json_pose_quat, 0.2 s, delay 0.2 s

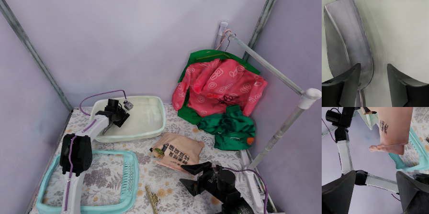R 185 -157 181, 70 59 -40, -53 6 -84, 65. L 592 191 49, 61 -19 -77, -61 -74 -30, 43. Camera -54 -48 873, 67 -3 -74, -5 -100 -1
{"right": {"position": [0.185, -0.157, 0.181], "rotation": [0.532, -0.673, 0.498, -0.129], "gripper": 0.065}, "left": {"position": [0.592, 0.191, 0.049], "rotation": [0.032, -0.867, 0.362, -0.340], "gripper": 0.043}}

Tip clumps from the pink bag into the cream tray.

{"right": {"position": [0.182, -0.157, 0.173], "rotation": [0.526, -0.666, 0.518, -0.107], "gripper": 0.066}, "left": {"position": [0.566, 0.205, 0.100], "rotation": [0.021, -0.874, 0.349, -0.336], "gripper": 0.044}}
